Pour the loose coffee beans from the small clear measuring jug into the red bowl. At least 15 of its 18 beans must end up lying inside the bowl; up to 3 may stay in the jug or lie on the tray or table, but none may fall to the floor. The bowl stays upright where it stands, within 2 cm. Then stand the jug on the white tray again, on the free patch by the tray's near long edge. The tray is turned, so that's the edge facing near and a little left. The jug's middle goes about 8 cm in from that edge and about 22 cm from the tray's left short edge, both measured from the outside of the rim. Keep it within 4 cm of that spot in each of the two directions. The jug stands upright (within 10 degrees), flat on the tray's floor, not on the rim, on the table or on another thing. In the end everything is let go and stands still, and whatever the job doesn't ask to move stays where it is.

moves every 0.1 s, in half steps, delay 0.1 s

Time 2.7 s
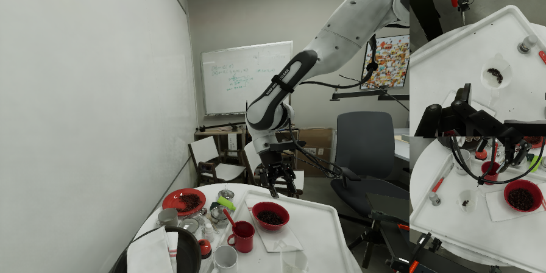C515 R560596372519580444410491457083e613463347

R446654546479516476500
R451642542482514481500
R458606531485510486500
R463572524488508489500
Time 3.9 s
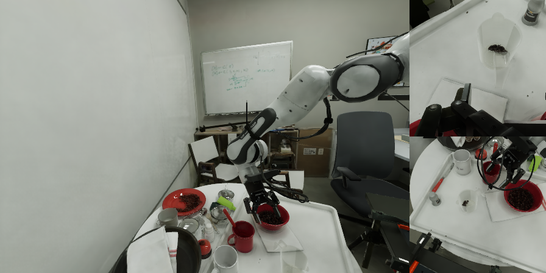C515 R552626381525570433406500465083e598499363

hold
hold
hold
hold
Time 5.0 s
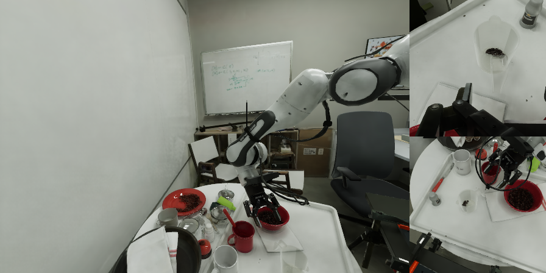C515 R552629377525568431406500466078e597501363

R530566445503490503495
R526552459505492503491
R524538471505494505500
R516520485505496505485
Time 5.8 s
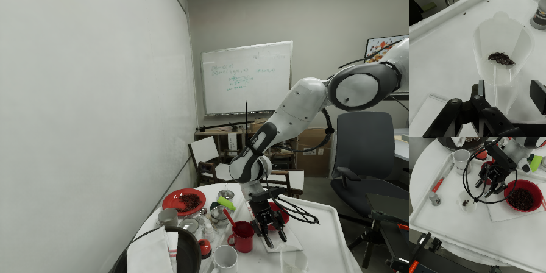C515 R555639368528567432407502463049e595504361

R508502500503496505488
R508502500503496505473
R507498498503498503482
R504494499502498500467
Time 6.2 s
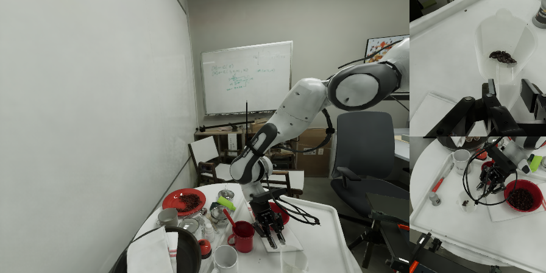C515 R556640368528568433408500462029e595504361

R502492499502498500473
R502482500502500500474
R501474502500500500474
R503446505
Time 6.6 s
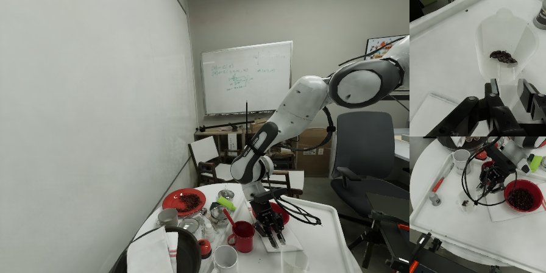C515 R556639368528569433408500461026e595501360

R504422507
R507400512
R512386517
R516400520
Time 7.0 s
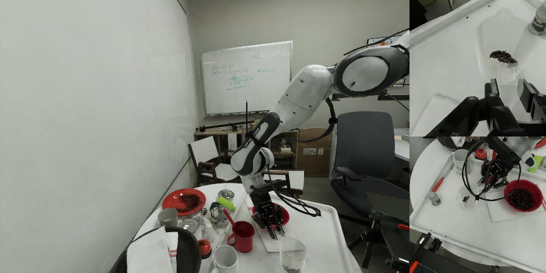C515 R555630370527570434408499462026e597494359

R520418521
R519452513
R519476505497498495490
R518492500497496495490
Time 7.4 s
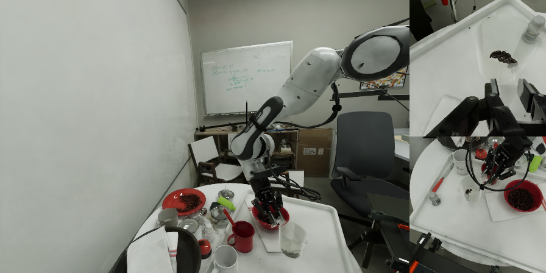C515 R556618373525571434407498463026e600486358

R515498499497496495490
R512498503497496495490
R509496506499496496490
R507496506
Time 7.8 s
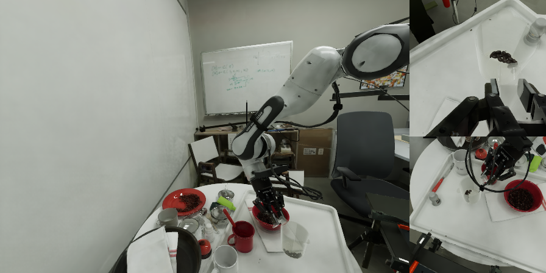C515 R557618372526570434407499462026e600486358

R503496505
R499496504
R495498503
R495500503
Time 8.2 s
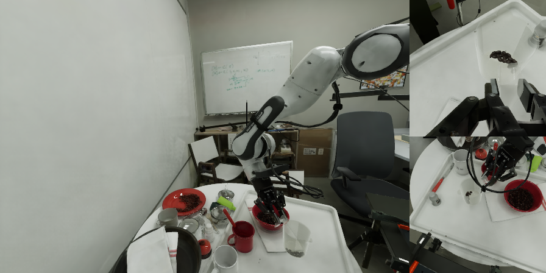C515 R559618373528570434408500461026e600486358

R494502501
R496502499
R498504500
R498504500
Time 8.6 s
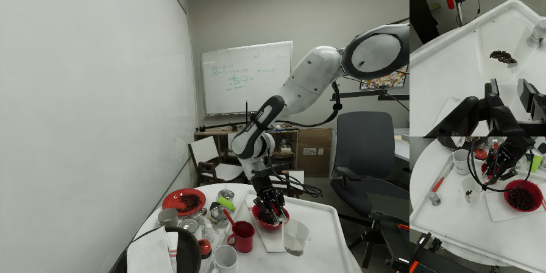C515 R558617373528569434408500461026e600486358

R500504500
R500504500
R500504500
R500504502
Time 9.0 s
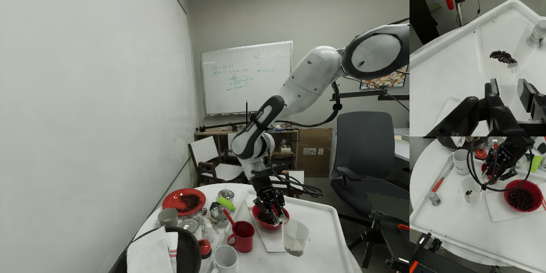C515 R558617373528569434408500461026e600486358

hold
hold
hold
hold
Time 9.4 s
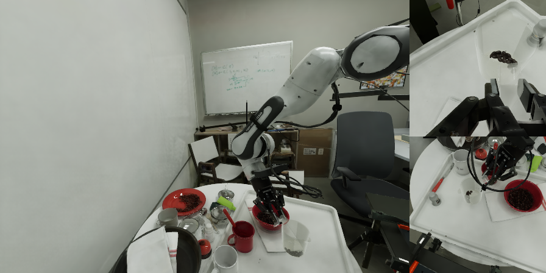C515 R558618373528569434408500461026e600486359

hold
R505498514502506500490
R509496529506510501490
R523492567513524505490
R533486601521534507490
R540480625528544511490
R545472630530550511490
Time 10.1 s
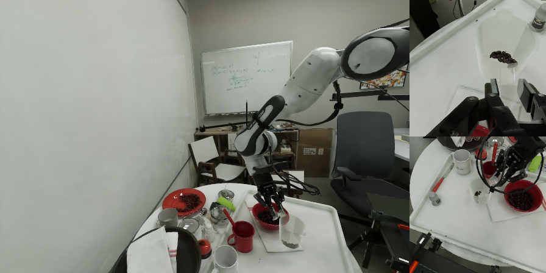C515 R561618384522574436405502470026e603485361

R546466624535552510490
R545466620537552507490
R543466613540552504490
R540468608543552502490
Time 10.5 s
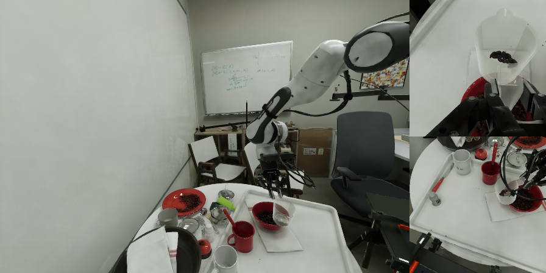C515 R568615406504584446400502495026e610480364

R539470604546550499490
R540470600548550497490
R539472594551548494490
R537472585552546490490
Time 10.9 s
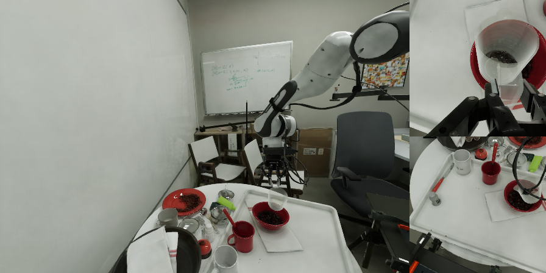C515 R573613426495594467402502520026e613475363

R529474569557542485490
R524476555560540482490
R516482527563530476490
R511486505565524470490
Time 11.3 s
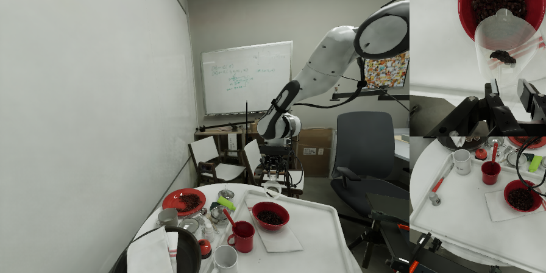C515 R576611439499600495409501540026e609473356

R503490478565514470490
R497496462565508468490
R496500456563502470490
R497498460562500472490
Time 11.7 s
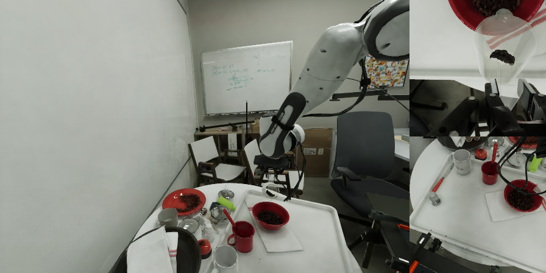C515 R573611435515596523412502548026e597475339

R499494469560498473490
R501490480558498475490
R499484487553498478490
R498480493552496480490
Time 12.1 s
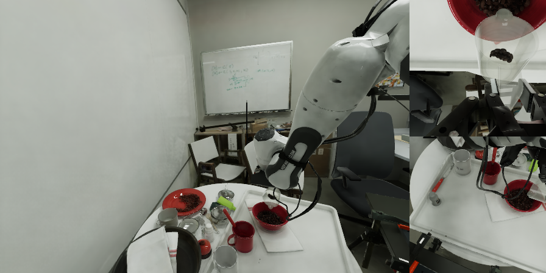C515 R570614426529584546413503549026e585487315

R498478493550496479490
R498476491548498479490
R495474488547498476490
R486472488546498478490
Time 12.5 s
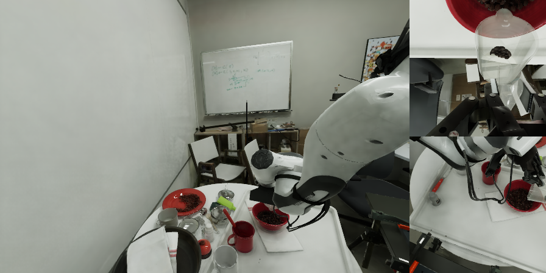C515 R568615420537569563413502549026e581504294

R482472491546496478490
R479474493544496480490
R482474500537496484490
R485472504530498489490
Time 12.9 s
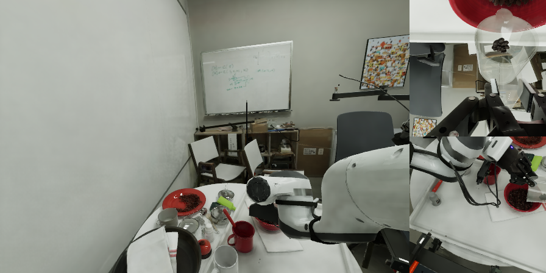C515 R567616415543551575413502549026e584521280

R487470513520498495490e507522489
R490468516511498498490e497496503
R492470515
R495472511
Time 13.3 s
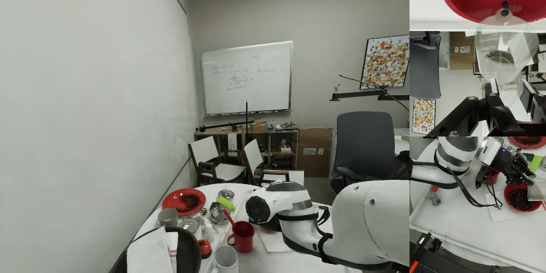C515 R566616415544540581412501547026e587529276

R496476509
R496478507
R499482506
R500490500
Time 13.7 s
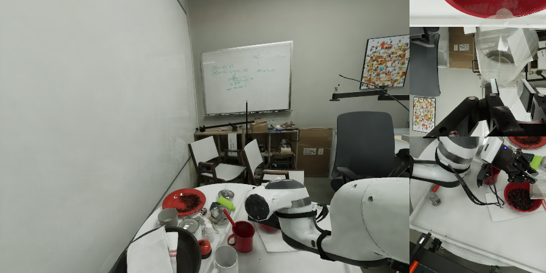C515 R565614416544539581412500547026e587528276

R501496496
R503500495
R503500495
R505502497
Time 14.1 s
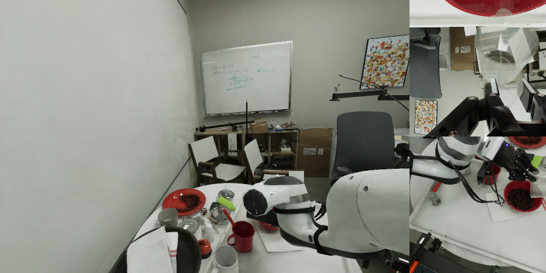C515 R565612417544541580413499548026e586526277

R502502499
R502504499
R500504498
R499504498
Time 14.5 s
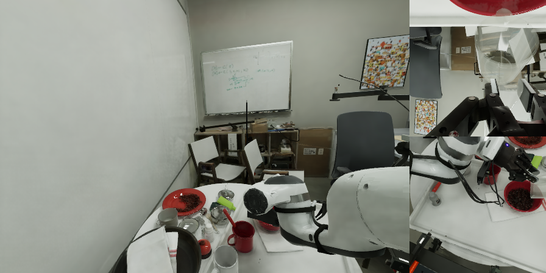C515 R565612416544541580413500548026e586525277

hold
hold
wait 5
R500494498495500503490
R503490495488500505490
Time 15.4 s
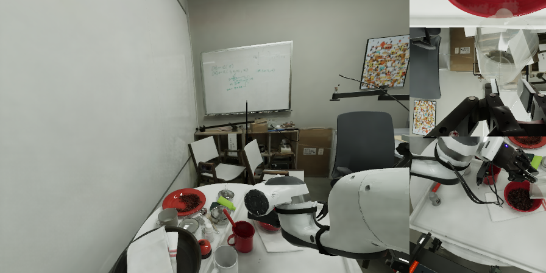C515 R565613416543541580412500548026e586525277

R509480480470500513490
R512472466452500521490e494328544
R521470447436500528490e501276570
R527472432427502532490
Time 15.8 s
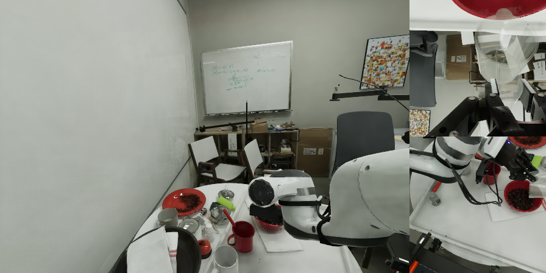C515 R566610415539550577410501544026e586515278

R530480417419504536490
R527488404417502537490
R525494395417502537490
R522496392418500540490
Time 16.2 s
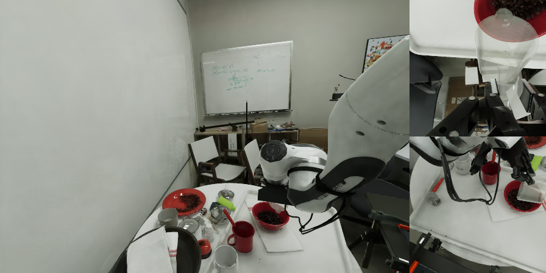C515 R571607407531577556410505543026e589485292

R520496392420498540490
R518494393422498541490
R519494398425498539490
R519492404429498538490
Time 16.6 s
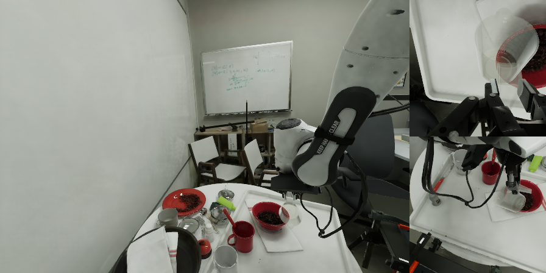C515 R576610392517596522409507540026e602462315

R525498407429498536490
R526506408430498533490
R526516410431498531490
R526526412431498531490
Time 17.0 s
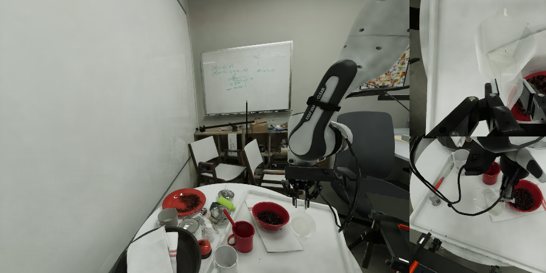C515 R580610380500599487407504537026e617453333

R520538416431498531490
R514546423431498531490
R507562436431498529490
R505576444431498529490
